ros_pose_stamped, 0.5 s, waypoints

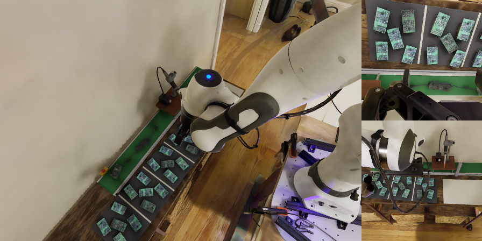R 499 99 246, 15 7 -99, -3 100 6, 88. Camera 311 430 993, 27 -43 -86, -85 -53 0
pose: {position: {x: 0.4993, y: 0.0994, z: 0.2456}, orientation: {x: -0.015, y: 0.996, z: 0.033, w: 0.077}}
gripper: {position: 0.0880}

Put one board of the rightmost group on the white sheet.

pose: {position: {x: 0.4988, y: 0.0802, z: 0.2317}, orientation: {x: 0.012, y: 0.991, z: -0.003, w: 0.130}}
